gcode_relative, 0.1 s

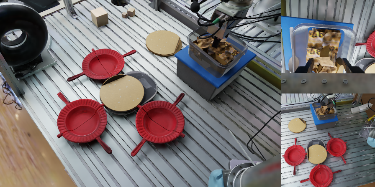R 414 -181 222, 0 0 -100, -13 99 0, 60. Camera 141 399 729, 44 -39 -81, -65 -76 2

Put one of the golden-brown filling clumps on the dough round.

G91 G1 X0.0 Y0.0 Z-1.2 A0.0 B0.0 C0.0 S62.0
